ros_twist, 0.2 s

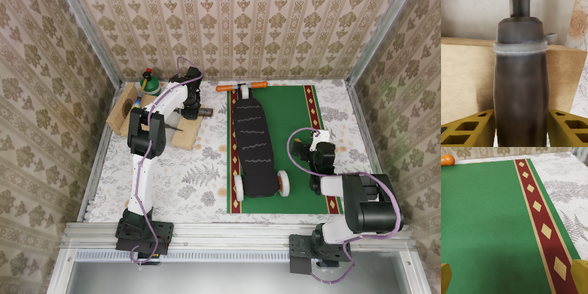R 377 -287 82, 90 -1 -43, -2 -100 -1, 93. L 504 204 66, 28 6 -96, 96 -1 28, 37. Camera -149 -9 938, 48 7 -87, 10 -99 -3

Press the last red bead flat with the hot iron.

right_twist: {linear: {x: 0.000, y: 0.000, z: 0.000}, angular: {x: 0.00, y: 0.00, z: 0.00}}
right_gripper: {position: 0.093}
left_twist: {linear: {x: 0.000, y: -0.002, z: 0.007}, angular: {x: 0.01, y: -0.03, z: 0.00}}
left_gripper: {position: 0.056}
